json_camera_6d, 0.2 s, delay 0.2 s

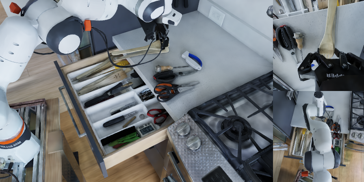R 124 -242 1172, 6 54 84, -31 -79 53, 65. Camera 798, 0 -66 -75
{"arm": {"position": [0.124, -0.242, 1.172], "rotation": [-0.949, 0.293, -0.116, -0.308, -0.789, 0.532], "gripper": 0.065}}

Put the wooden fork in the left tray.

{"arm": {"position": [0.093, -0.225, 1.162], "rotation": [-0.939, 0.315, -0.135, -0.338, -0.781, 0.525], "gripper": 0.024}}
